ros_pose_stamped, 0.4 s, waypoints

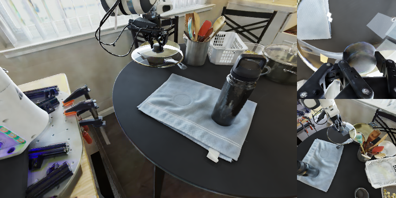R 583 197 170, 25 13 -96, -41 91 1, 52. Camera 210 -402 481, 33 65 -69, 87 -49 -4
pose: {position: {x: 0.5830, y: 0.1968, z: 0.1698}, orientation: {x: -0.209, y: 0.967, z: 0.035, w: 0.139}}
gripper: {position: 0.0522}

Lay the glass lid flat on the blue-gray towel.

pose: {position: {x: 0.5167, y: 0.0302, z: 0.1823}, orientation: {x: -0.175, y: 0.973, z: 0.018, w: 0.149}}
gripper: {position: 0.0120}
